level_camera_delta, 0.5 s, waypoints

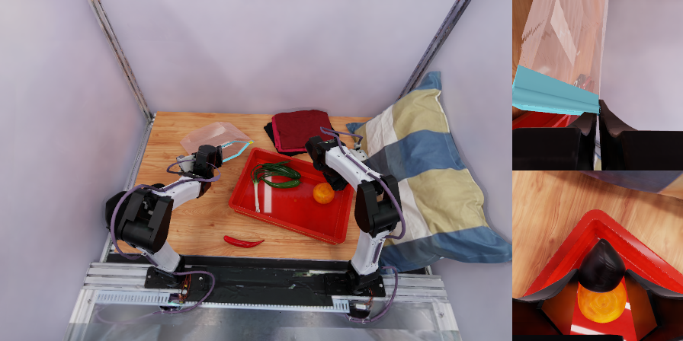R 324 890 512, 68 71 18, 32 -6 -95, 57. L -142 846 629, -8 45 89, -20 -88 43, 2. Camera 995, 1 85 53, 100 -1 0

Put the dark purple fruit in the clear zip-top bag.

R496475502507501502460 L508471487504507494498
